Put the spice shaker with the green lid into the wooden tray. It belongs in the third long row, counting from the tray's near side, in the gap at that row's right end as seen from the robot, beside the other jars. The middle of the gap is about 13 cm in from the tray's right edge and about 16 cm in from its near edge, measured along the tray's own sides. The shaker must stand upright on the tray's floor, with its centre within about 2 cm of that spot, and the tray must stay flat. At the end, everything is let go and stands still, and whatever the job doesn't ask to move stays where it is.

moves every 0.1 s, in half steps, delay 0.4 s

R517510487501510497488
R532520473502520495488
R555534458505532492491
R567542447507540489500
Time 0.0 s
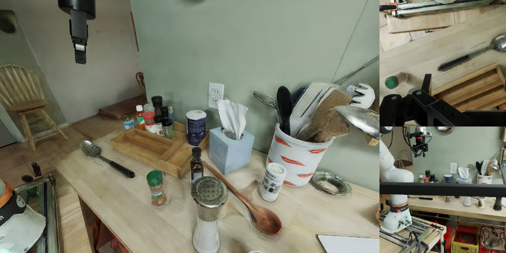C531 R425517358484595474445513582088e353456293

R561538447504536488500
R559540446503536486500
R559542446505538485500
R550536451503534486500
R552540446503536486500
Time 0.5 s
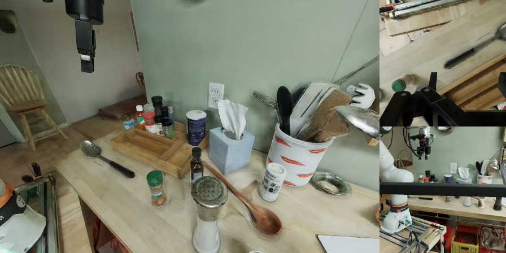C531 R432521354482596478457512590076e352456293

R556542445504540483500
R550538451503536486500
R551544449503536486500
R553548448503538486500
R546544453503534486500
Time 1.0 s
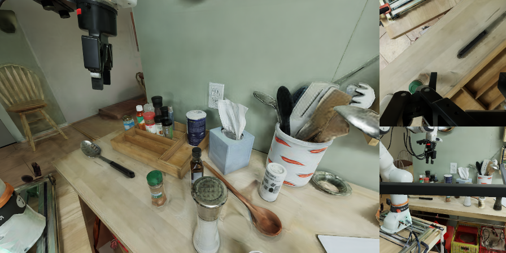C531 R443529346483597485479512597076e352456294

R550548451501536487500
R554554450501540487500
R549548456502536489500
R551556453502536489500
R553560452502538489500
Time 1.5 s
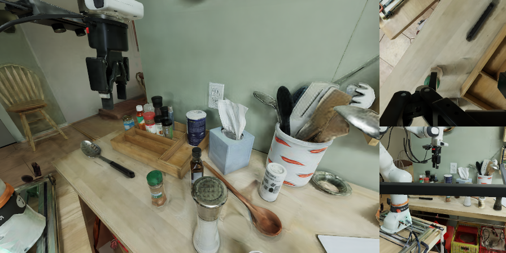C531 R452537338488599491501509600076e351456295

R546554459503534490500
R543556460501534491500
R540554464501532491500
R535550468501530491500
R529544470502526493500
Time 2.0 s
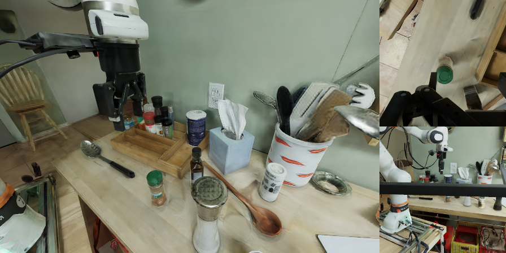C531 R461547331493600497524505597076e353456297

R524538474502522493500
R520530480500516496500
R517526483500514496500
R514522486501512497500
R514520486501510497500
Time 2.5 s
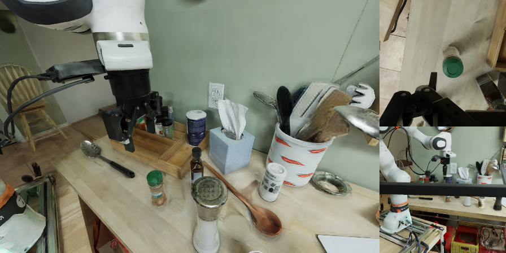C531 R467557326497600499541502591076e357454300

R511518485501508497500
R511518485501508497500
R510514488501508497500
R507510491501506497500
R505506492
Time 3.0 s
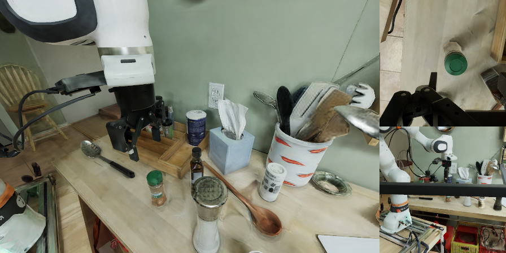C531 R470561324499600500547501588076e360454301

R504504494
R502502493
R502502493
R502502495
hold
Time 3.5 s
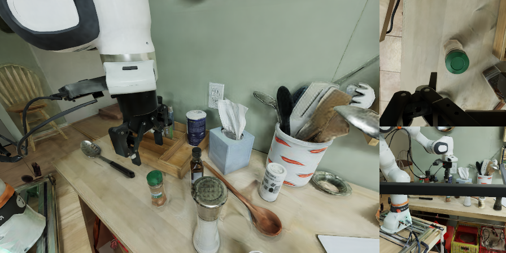C531 R471563323499600500548500588076e361454301

hold
hold
hold
R501522497
R502544495
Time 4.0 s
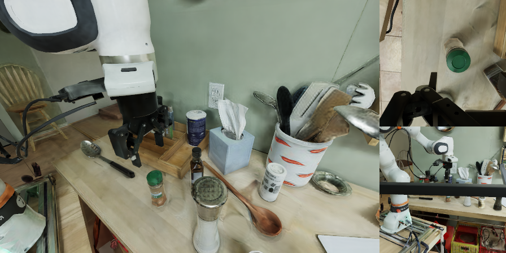C531 R471563322500600500550500587076e362454301

R502572495
R502584495
R503576497
R504566499
R504556499
R503548501
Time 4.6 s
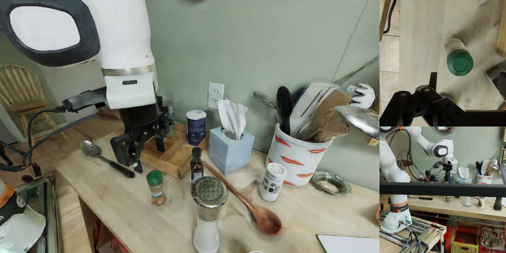C531 R471569321501600501550499586076e364453302

R503542501
R501532504
R501526504
R501522504
R501522504
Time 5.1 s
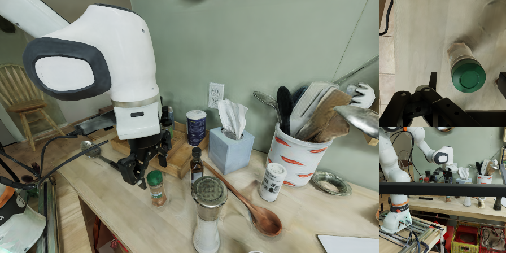C531 R472581321501600500551500586076e372453304

R500522504
R500522506
R500516506
R500510506
R500506506
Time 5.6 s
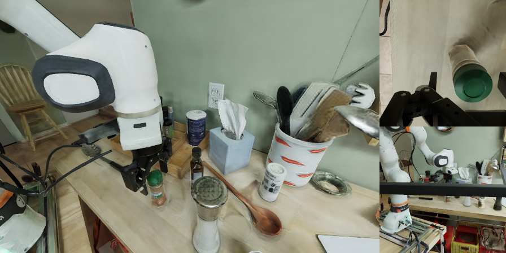C531 R472586320501600499551500586076e376453305

R500502506
R500500506
R500500506
hold
hold
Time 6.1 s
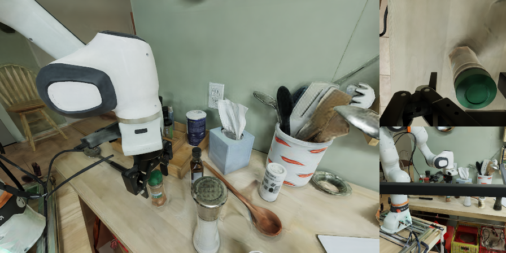C531 R472588320500600500551500586076e378453306

hold
hold
hold
R502500499498502501460
R502500499498502501460
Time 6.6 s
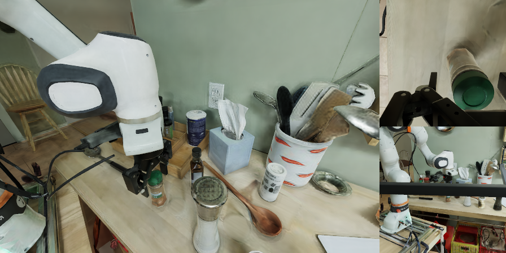C531 R471588321500600501550499587076e378453306

R502500499498502501460
R502498499498502501460
R502498499500502500460
R502498499500502500460
R502498499500502500460
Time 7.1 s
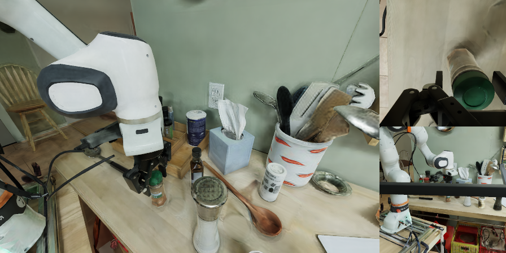C531 R471588321500600501550500587059e378453306

R502498499500502500460
R502498499500502500460
hold
hold
hold
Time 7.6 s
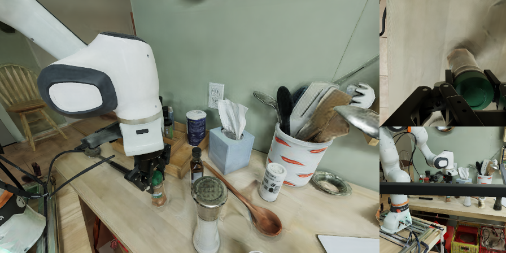C531 R472588321500600500550500587043e378453306

hold
R500474500
R499450498
R500414517
R498382535
R499376571
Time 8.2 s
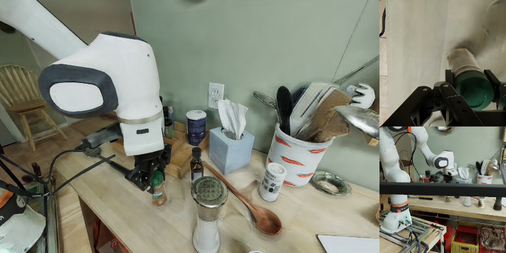C531 R472588321500600500550500586043e378453306

R500382603
R498412612
R497440610
R500460601
R499478566
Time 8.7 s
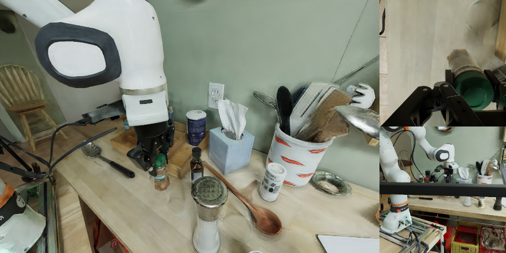C531 R475574327500600501551499586043e372453304

R504486567
R507492574
R508492589
R506494573
R507498576
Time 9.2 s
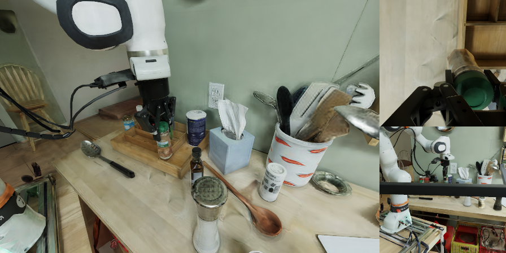C531 R476563345502600501550498587043e370453306

R509502580
R509504591
R506504573
R506508573
R507512568
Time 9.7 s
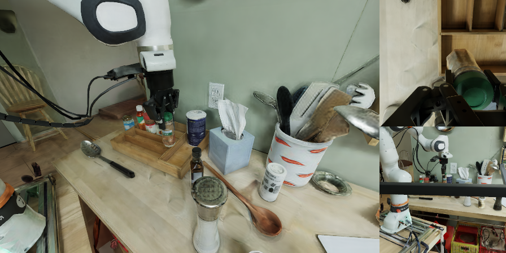C531 R478562358502600501550498586043e376453309

R506512566
R504512562
R505510552
R505510541
R504510533
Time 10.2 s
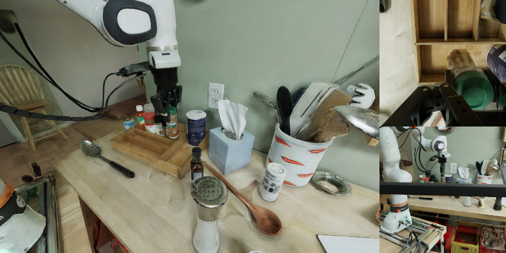C531 R479563372502600501550498586043e382454314

R502510527
R501510525
R500508523
R500508523
R500508523
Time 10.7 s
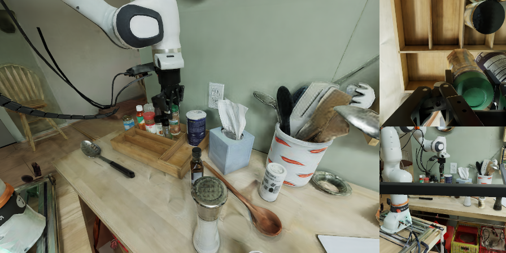C531 R480565380501600501550499586043e388455317

R501506519
R501504513
R501502508
R500502506
R500500504
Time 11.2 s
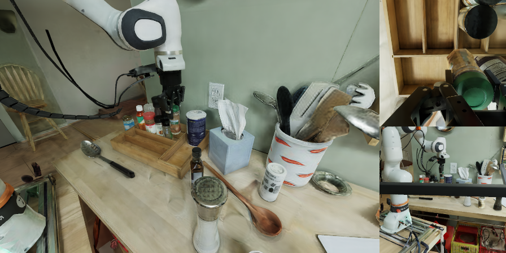C531 R481567383500600501551499586043e390455319

R500500504
hold
hold
hold
R501500497
R502500495
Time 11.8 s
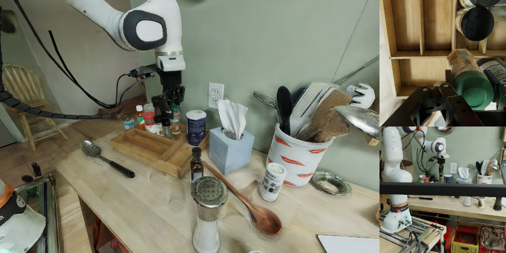C531 R481567385500600501551499586043e391456320

R500500496
hold
hold
hold
R501508513498498501490
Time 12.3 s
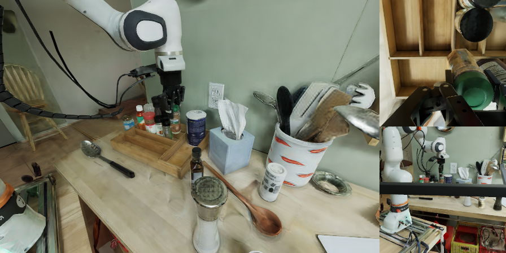C531 R481567385500600501550499586043e391456320

R502514527
R498522541
R497526548
R497528542
R498530533
R501532521
R503536514
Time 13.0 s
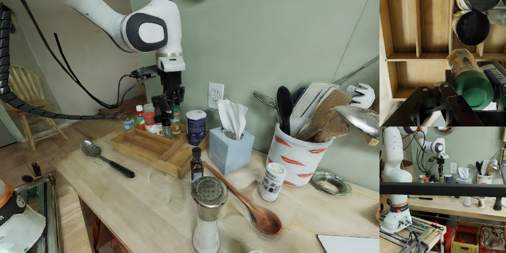C531 R480568387500600500550500587043e392456321

R502540512
R502544510
R501546508
R500546506
R497538503
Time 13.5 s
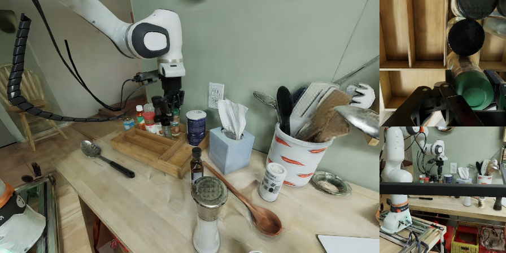C531 R480574392498600499550502587043e396458324

R496532501
R494528502
R494524502
R494522502
R496522500
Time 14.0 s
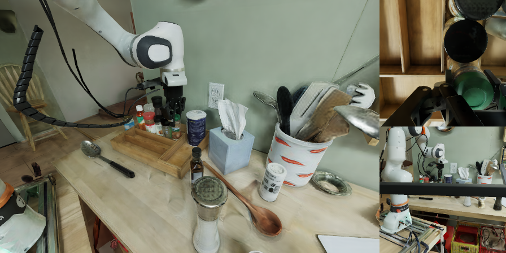C531 R480581392498600499550502587043e400460326

R496522500
R496518500
R496514500
R496510500
R496506500
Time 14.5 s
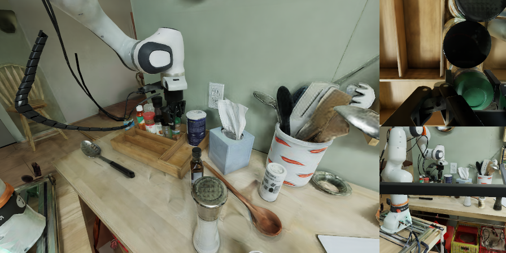C531 R480585393498600499550502587043e401461327

R495504498
R495502498
R495502493
R495502493
R495502493
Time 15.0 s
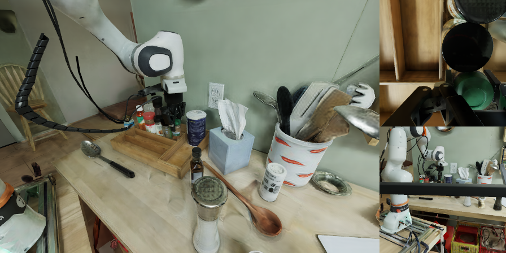C531 R480586393499600499550501587043e402461328

R496502495
R496502495
R496502495
R496502495
R496502495
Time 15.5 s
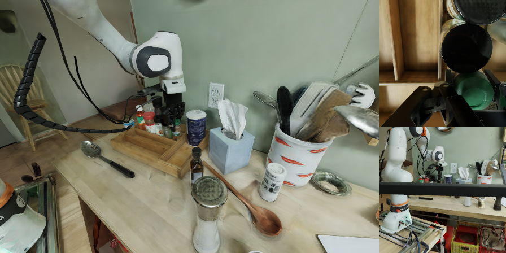C531 R480586393500600500549500587043e401461328

R497502497
R497502497
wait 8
R497502499501498502533
R497502499501498502533
R497502499501498502533
R504494505502498499526
R512488510503498497517
R513486512503498497509
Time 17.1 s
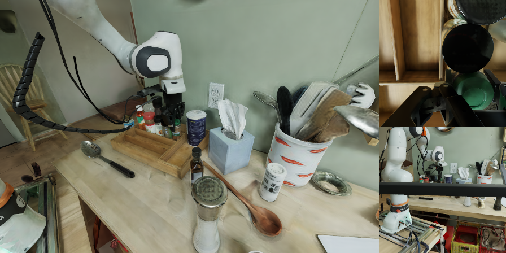C531 R480587393500600500550500587046e401461327

R513486512
R513488512
R510492509
R504496505
hold
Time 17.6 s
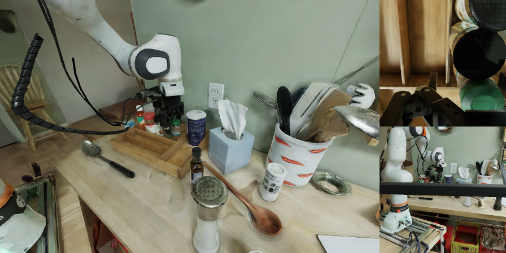C531 R478588391499600499549502587076e401461327

hold
hold
R498484501
R498464501
R498426501
